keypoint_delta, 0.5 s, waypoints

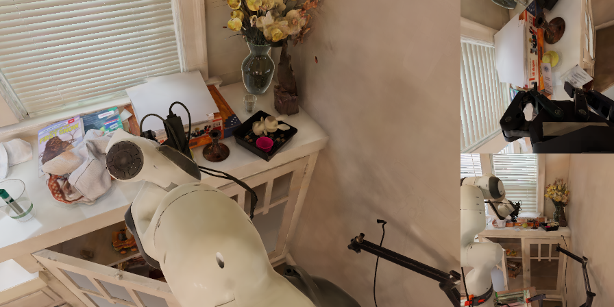R -202 627 584, -5 71 70, 28 68 -68, 70. Camera 749, 0 72 69, 100 0 0

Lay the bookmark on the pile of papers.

R519577527442462493446460548
